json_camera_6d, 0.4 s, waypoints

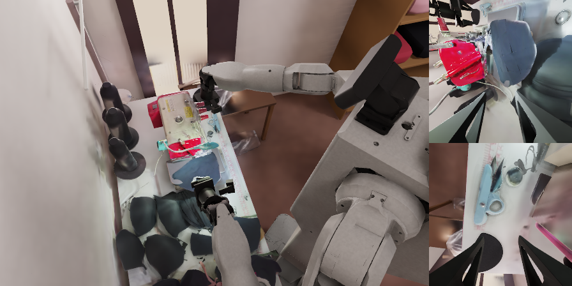R -43 -160 1432, -8 58 81, -86 37 -35, 58. L -58 150 1083, -35 -28 89, 20 91 36, 48. Camera 1191, 0 -53 -85
{"right": {"position": [-0.043, -0.160, 1.432], "rotation": [0.499, 0.724, -0.476, -0.863, 0.366, -0.348], "gripper": 0.058}, "left": {"position": [-0.058, 0.150, 1.083], "rotation": [0.915, -0.303, 0.267, 0.197, 0.912, 0.361], "gripper": 0.048}}

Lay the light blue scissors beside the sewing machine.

{"right": {"position": [-0.009, -0.160, 1.443], "rotation": [0.312, 0.801, -0.511, -0.945, 0.205, -0.255], "gripper": 0.051}, "left": {"position": [-0.058, 0.150, 1.083], "rotation": [0.915, -0.302, 0.268, 0.196, 0.912, 0.360], "gripper": 0.050}}
